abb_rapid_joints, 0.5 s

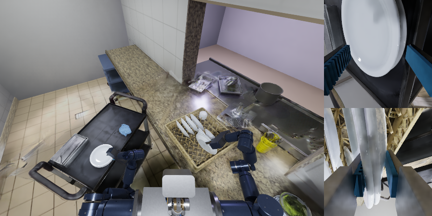R joints 163 -78 65 102 66 -119 22, 442 -275 265, 32 46 -83, -68 72 14, 17. L joints -102 -111 122 -117 77 121 39, 389 491 129, 28 69 -67, -26 -62 -74, 60. Camera -94 40 1181, 70 3 -71, 1 -100 -3
T_ROB_R: MoveAbsJ [162.9,-78.0,65.4,102.0,66.4,-118.7,22.5], vmax, fine, tool0;
T_ROB_R: g_MoveTo 17.2;
T_ROB_L: MoveAbsJ [-102.3,-111.5,122.1,-116.9,76.5,121.4,39.1], vmax, fine, tool0;
T_ROB_L: g_MoveTo 59.7;

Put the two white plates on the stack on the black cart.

T_ROB_R: MoveAbsJ [165.1,-77.8,65.4,102.7,68.2,-118.8,24.3], vmax, fine, tool0;
T_ROB_R: g_MoveTo 0.0;
T_ROB_L: MoveAbsJ [-103.4,-113.1,122.5,-117.1,78.6,122.1,40.8], vmax, fine, tool0;
T_ROB_L: g_MoveTo 59.3;
